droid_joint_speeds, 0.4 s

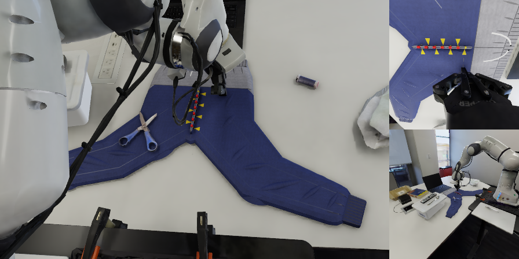R joints 4 60 -13 -98 17 156 74, 617 -114 29, -1 -6 -100, 100 -5 0, 1. Camera 4 -199 850, 51 16 -85, 9 -99 -13

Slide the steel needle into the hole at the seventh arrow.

[0.07, 0.00, 0.00, -0.01, 0.00, 0.00, 0.07, 1.00]
